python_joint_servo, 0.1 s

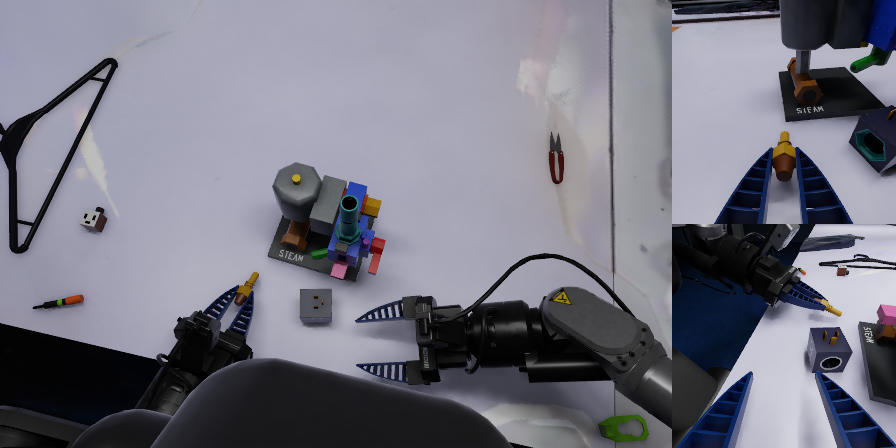R joints -44 -70 71 -104 28 -47 -24, 225 -42 59, -22 91 -35, 97 23 -1, 61. L joints 20 57 -60 -134 -80 55 -7, 256 169 34, 94 -17 -31, -18 -98 0, 22. Camera 127 -17 776, 36 8 -93, 22 -98 0
right.servo_j([-0.761, -1.217, 1.235, -1.810, 0.488, -0.814, -0.423])
right.gripper.move(0.061)
left.servo_j([0.355, 0.988, -1.039, -2.343, -1.393, 0.961, -0.120])
left.gripper.move(0.022)

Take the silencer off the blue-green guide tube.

right.gripper.move(0.062)
left.servo_j([0.354, 0.972, -1.045, -2.314, -1.410, 0.959, -0.140])
left.gripper.move(0.000)
